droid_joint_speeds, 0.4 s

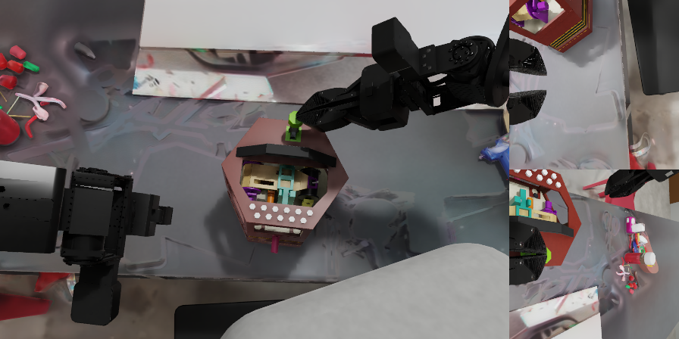R joints -112 -51 131 -110 -75 7 23, 444 -35 285, 12 76 -64, 99 -16 -1, 0. L joints -107 74 -122 -136 -37 -28 -63, 310 214 224, 20 -5 -98, 17 99 -1, 18. Camera 151 56 914, 31 -2 -95, -5 -100 0

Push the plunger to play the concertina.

[0.13, 0.04, 0.02, 0.08, 0.07, -0.09, -0.04, 1.00, 0.00, 0.00, 0.00, 0.00, 0.00, 0.00, 0.00, 0.81]
